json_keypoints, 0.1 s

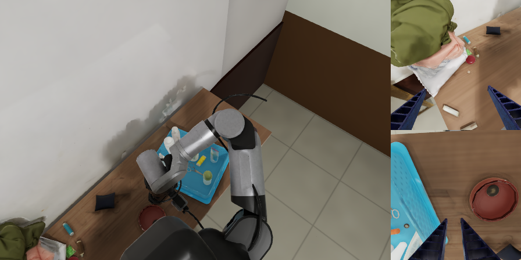R 304 -148 89, -5 -2 -100, -6 100 -2, 25. L 245 402 204, 73 -35 -59, -43 -90 0, 103. Camera 25 -61 1063, 37 -34 -87, -70 -71 -2
{"right": {"points": [309.7, -145.9, 209.0, 305.6, -170.8, 89.5, 302.7, -126.0, 88.7]}, "left": {"points": [157.4, 443.6, 274.4, 218.9, 346.2, 204.1, 271.5, 457.9, 203.8]}}

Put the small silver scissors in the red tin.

{"right": {"points": [305.7, -206.6, 234.9, 302.3, -231.1, 115.4, 298.0, -187.3, 114.6]}}
